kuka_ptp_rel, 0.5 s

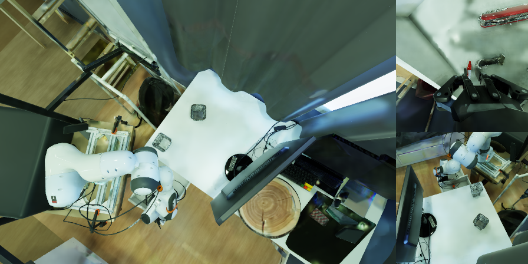R joints 18 85 -33 -112 130 127 -153, 380 -181 -223, 28 19 -94, -61 79 -2, 31. Camera 543 128 1143, -2 16 -99, 99 13 0

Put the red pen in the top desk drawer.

PTP_REL {A1 0.31, A2 0.27, A3 -0.08, A4 0.09, A5 0.19, A6 0.19, A7 -0.10}
GRIP(30.5)
